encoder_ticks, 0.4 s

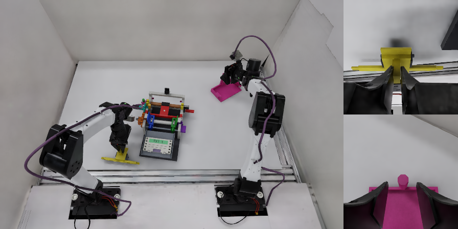R joints -10 129 97 -1 -38 -21, 600 -316 101, 76 49 -42, 54 -84 -1, 44. L joints -23 93 59 -60 1 -13, 198 212 54, -7 1 -100, -16 -99 0, 12. Camera -170 -14 946, 53 -1 -85, -1 -100 0
1929,3520,3154,2042,1619,1812,44,1783,3105,2718,1364,2058,1897,12

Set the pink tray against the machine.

1936,3541,3163,2070,1630,1827,44,1782,3080,2760,1307,2059,1902,0
